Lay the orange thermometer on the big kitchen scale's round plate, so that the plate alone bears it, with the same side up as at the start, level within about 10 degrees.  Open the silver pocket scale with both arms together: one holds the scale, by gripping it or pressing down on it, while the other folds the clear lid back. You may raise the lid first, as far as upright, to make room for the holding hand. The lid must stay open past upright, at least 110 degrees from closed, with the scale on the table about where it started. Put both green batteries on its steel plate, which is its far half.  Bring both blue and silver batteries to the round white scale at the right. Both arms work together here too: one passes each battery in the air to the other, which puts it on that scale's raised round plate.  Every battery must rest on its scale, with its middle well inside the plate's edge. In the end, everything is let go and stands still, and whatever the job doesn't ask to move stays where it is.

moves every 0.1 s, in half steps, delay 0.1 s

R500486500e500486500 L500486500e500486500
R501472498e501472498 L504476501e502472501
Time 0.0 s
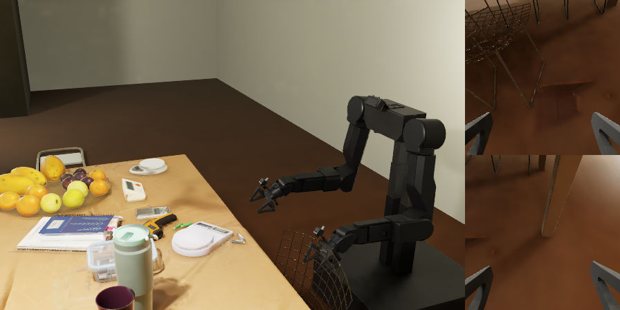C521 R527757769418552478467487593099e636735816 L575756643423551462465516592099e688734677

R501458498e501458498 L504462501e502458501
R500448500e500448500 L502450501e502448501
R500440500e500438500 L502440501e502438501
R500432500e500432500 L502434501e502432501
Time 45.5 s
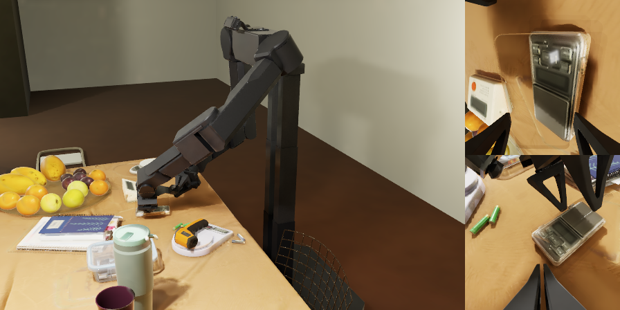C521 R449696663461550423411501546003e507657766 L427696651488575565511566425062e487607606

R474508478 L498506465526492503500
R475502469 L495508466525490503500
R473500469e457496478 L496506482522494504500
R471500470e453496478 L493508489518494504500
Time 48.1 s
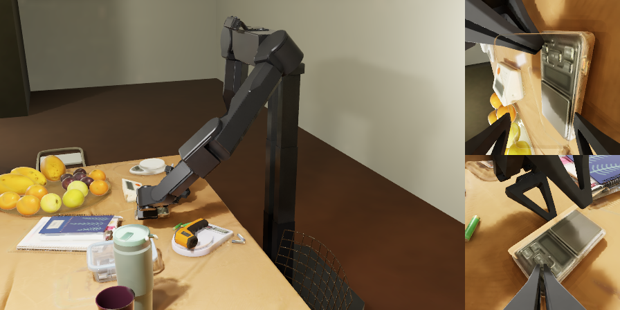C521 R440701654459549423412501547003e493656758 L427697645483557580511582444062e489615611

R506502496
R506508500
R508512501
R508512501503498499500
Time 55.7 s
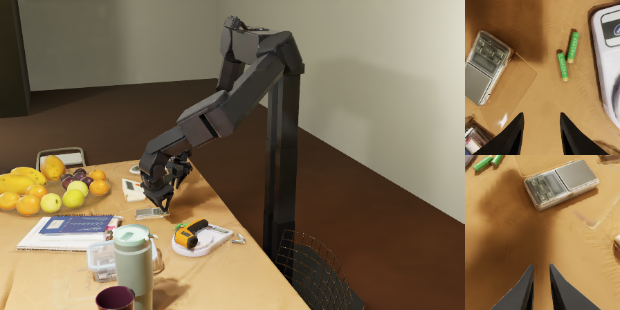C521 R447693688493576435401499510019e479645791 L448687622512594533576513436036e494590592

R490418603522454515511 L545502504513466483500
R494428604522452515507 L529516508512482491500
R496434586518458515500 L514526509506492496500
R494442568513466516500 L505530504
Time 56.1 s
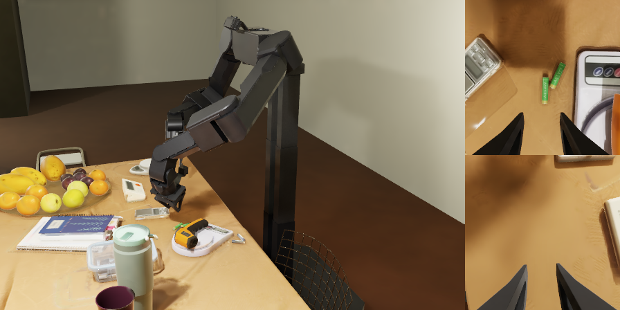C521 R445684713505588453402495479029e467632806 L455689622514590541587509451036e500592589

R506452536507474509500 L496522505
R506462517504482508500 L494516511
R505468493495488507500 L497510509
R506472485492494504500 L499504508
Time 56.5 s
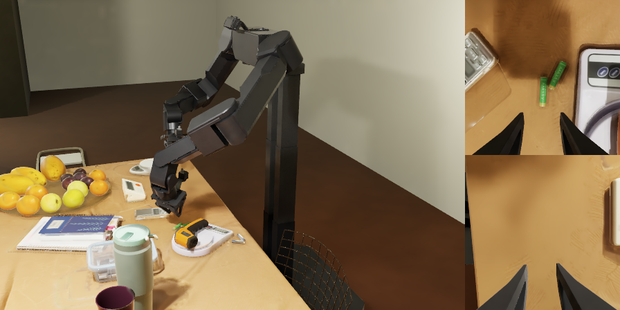C521 R445680722508592461406494467029e463624812 L454692622513591540587509452036e499595590

R505476481492496504500 L499502508
R505476481492496504500 L501502509
R505476481492496504500 L501502509
R505478481492496504500 L501500509
R504482484495496502500 L499500508
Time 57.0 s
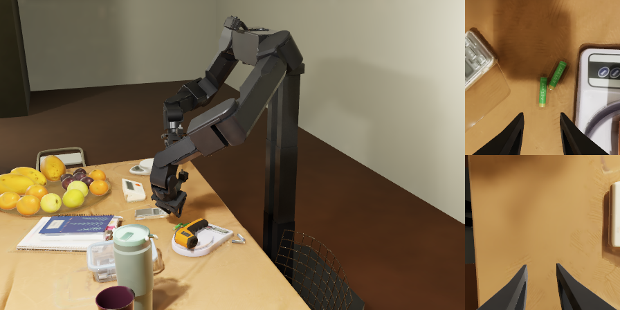C521 R446679721508591459406493466029e463624812 L455693622513590541587509452036e499595590

R500488489 L497498508
R498492493 L498498506
R502496494
R503498497
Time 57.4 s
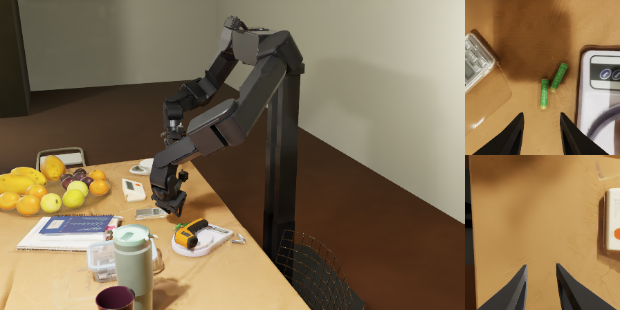C521 R446678720507591459407491465029e462624812 L455693622513590541587509452036e499596591

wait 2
L501514503499502497500
L503528503496504492500
L501540503496502494500
L501544496
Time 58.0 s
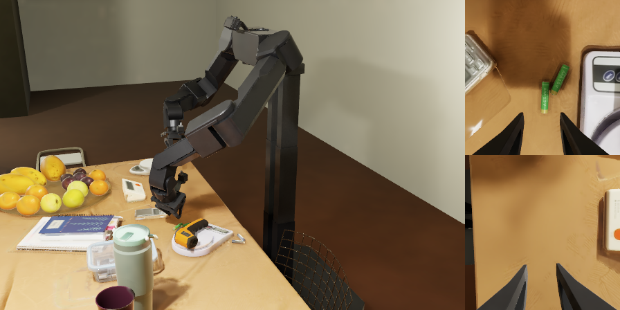C521 R446677720507591458407491465029e462624812 L454697625516590540586508450036e497598593

L507540488
L506534485
L502526490
L501524492
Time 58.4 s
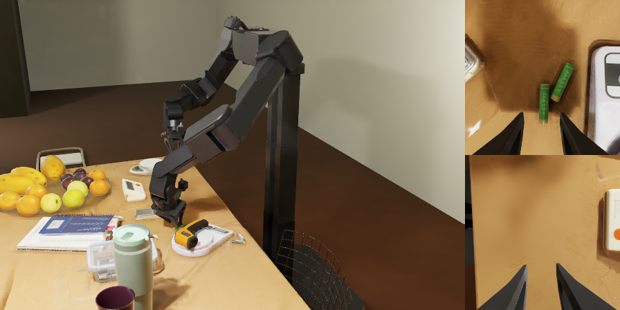C521 R446677720507591458407491465029e462624812 L454703624515590540587507450036e495602596

L503524492
L505522491
L505514491
L503506492
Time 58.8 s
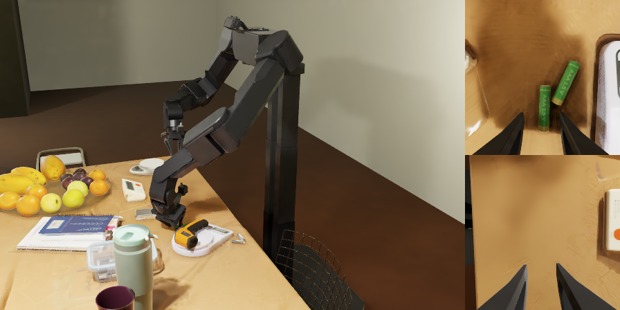C521 R446677720507591458407491465029e462624812 L454706624516590540587507451036e494604598

L503502492
L503502492
L503502492
L503502492
L503502492
L503502492
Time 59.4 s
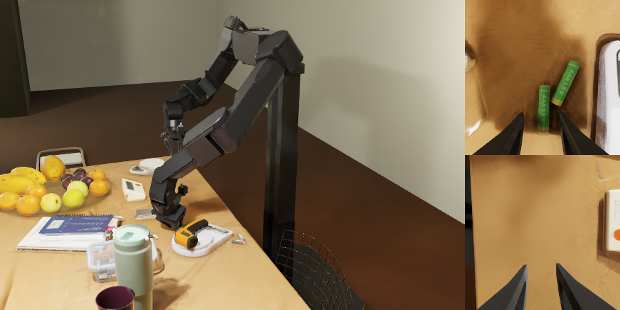C521 R446677720507591458407491465029e462624812 L454706624516590540587507451036e494604598

L503502492499500497470
L503502492499500497470
L494500498499500502484
L490496505500502506500
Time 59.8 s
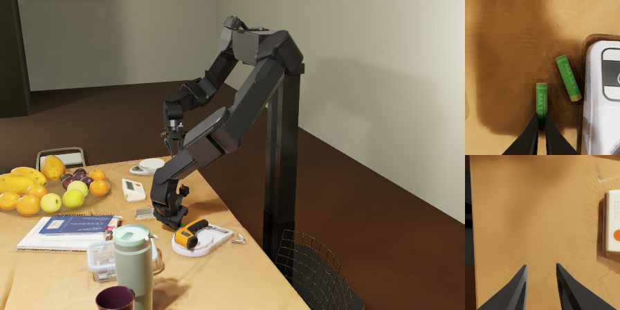C521 R446677719507591458407491465029e462624812 L457707622519590540587503451005e494604598

L490496505
L490496505
L490496505
L492486505
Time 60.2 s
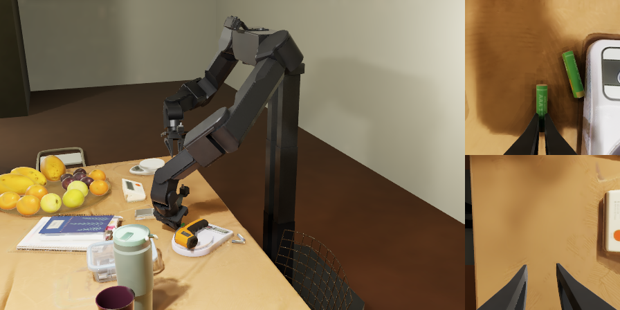C521 R446677719507591458407491465029e462624812 L456707622518590540587505451008e494603598

L492478504
L492458505
L495442507
L485414505504500506500
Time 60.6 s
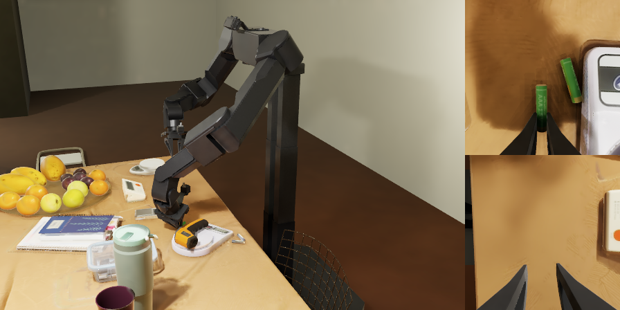C521 R446677720507591458407491465029e462624812 L458703623519590538587503450009e495601596

L481398510504500506500
L446410538504486506500
L413430562503472503500
L382458582503466503500
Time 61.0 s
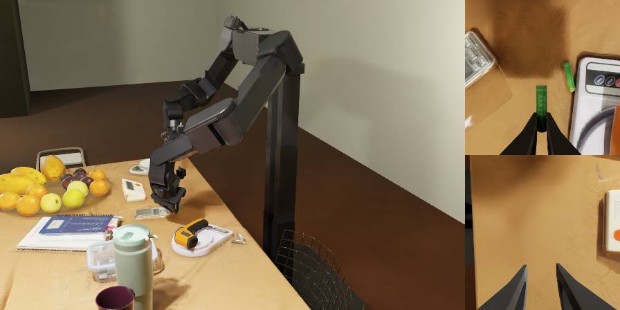C521 R446677720507591458407491465029e462624812 L452689626515591540592501461009e494596595

L365476589501462503500
L377496572503460499500
L397508560503462497500
L432526535501468496500
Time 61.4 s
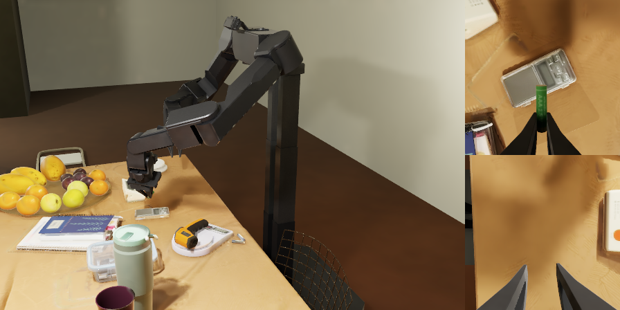C521 R446677720507591458407491465029e462624812 L429685641505591541598503481009e484600605

L451532524503476497500
L478538507501486496500
L493542495501494498500
L503544492
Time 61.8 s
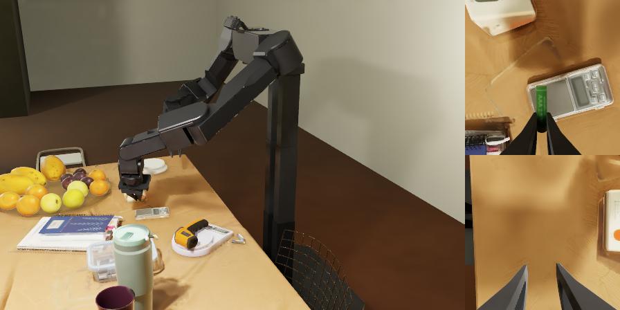C521 R446677720507591458407491465029e462624812 L420692646501590544600502494009e476605617

L507542494
L503530499
L500520500
L498514499
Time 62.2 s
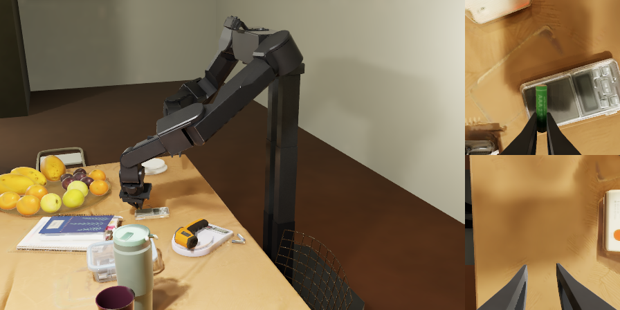C521 R446677720507591458407491465029e462624812 L420699646502590543600501494009e474606621

L501510498
L502506501
hold
hold
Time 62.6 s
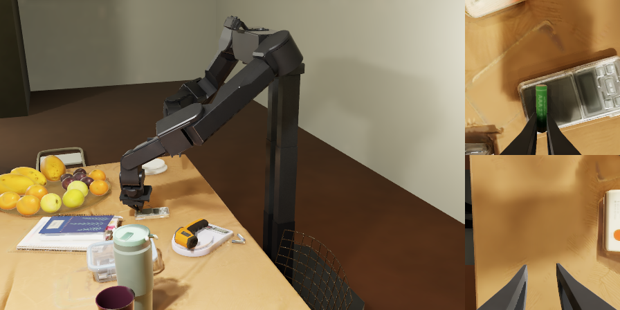C521 R446677720507591458407491465029e462624812 L421701645502590543600501494009e473607623

L497498503
L497498503
hold
hold
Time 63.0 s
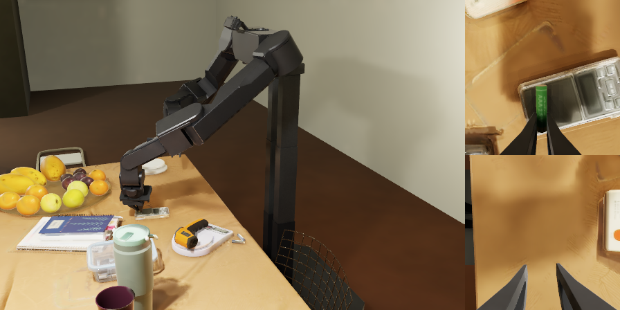C521 R446677720507591458407491465029e462624812 L421701646502590543600501494009e473607624

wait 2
L498502499
L499506497
L501504498498500499510
L502502501498500499510
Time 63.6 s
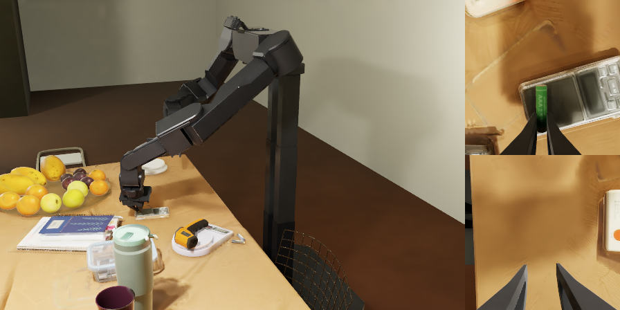C521 R446677720507591458407491465029e462624812 L420701646502590543600501494011e472607624

L501500503500500500507
L500500504
L500500504
L500500504
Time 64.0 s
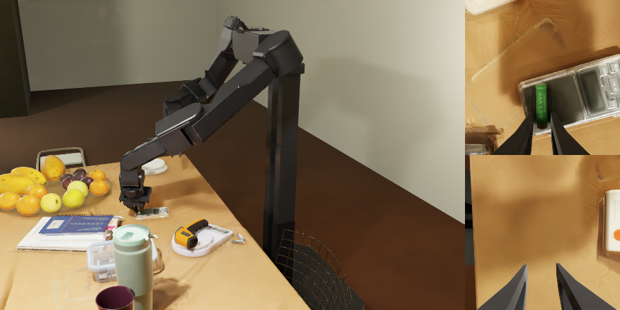C521 R446677720507591458407491465029e462624812 L420702645502591542600501494017e473607624

L500492504
L500484504
L500462506
L501448496
L525444484493504502500
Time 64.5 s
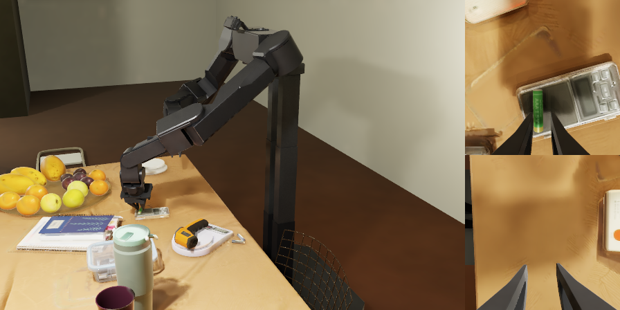C521 R446677720507591458407491465029e462624812 L422698646504591541600499494017e476607619

L550448480483506500500
L576454483478512501500
L602470484473514499500
L607478486471516498500
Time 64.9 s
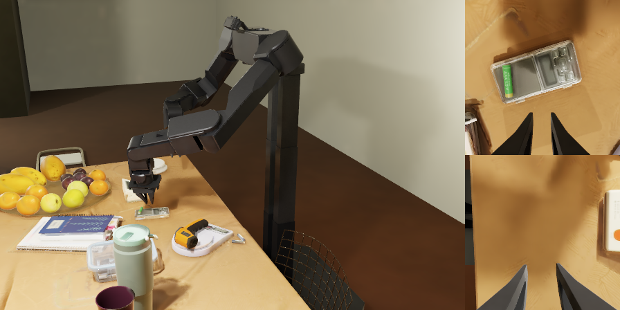C521 R446677720507591458407491465029e462624812 L437690639509598520599493490017e490610606

L601480482472514500500e585520455
L590488480471512502500e560484447
L597496450460516498500
L585498472474512497500
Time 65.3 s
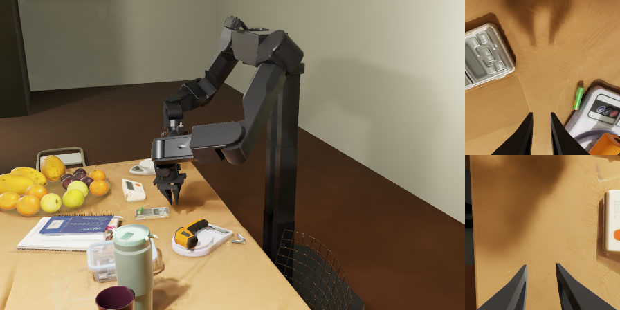C521 R446677720507591458407491465029e462624812 L456688633511599497598488486017e504615599

L576504483477512498500
L563522496486510497500e519488483
L543532492492506499500e510492491
L520532492494506500500
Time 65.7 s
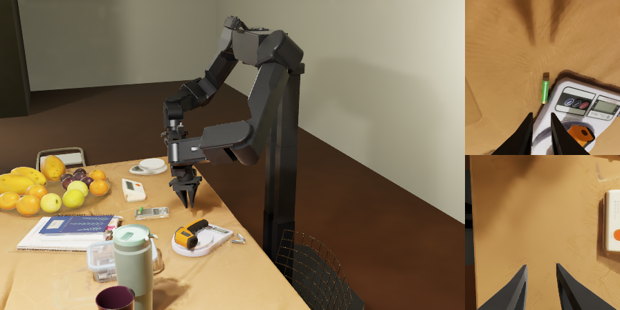C521 R446677720507591458407491465029e462624812 L469694631513598484597484482017e510614595

L505526498
L503520499
L504518501
L500510500e489494500
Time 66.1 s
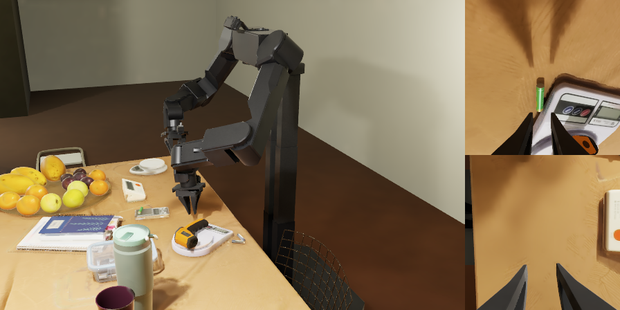C521 R446677720507591458407491465029e462624812 L469697631511598483597485481017e510615595

L498504499e490490498
L502500494
L492494493
L492496493
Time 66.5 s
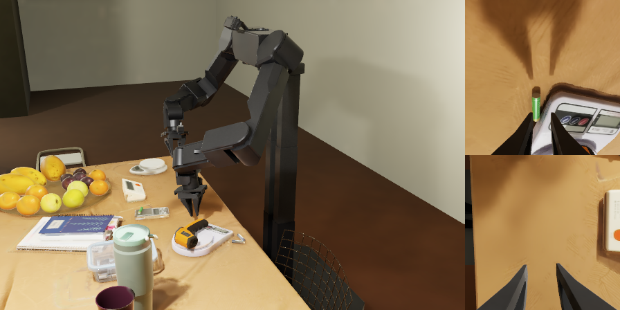C521 R446677720507591458407491465029e462624812 L470699632512598484597484480017e509615596

L496496494
L496496494
L498498495
hold
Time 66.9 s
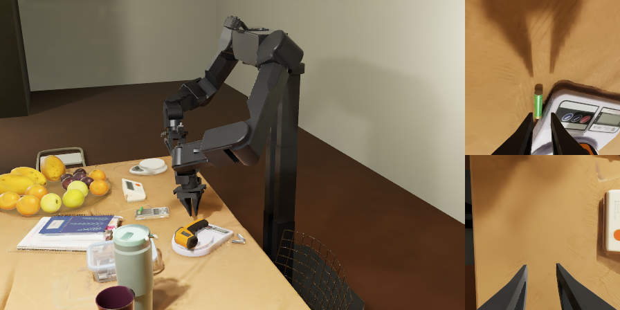C521 R446677720507591458407491465029e462624812 L470698631512598484597485481017e509614596

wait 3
L502506507
L505514515501504503500
L508522512
L505524515
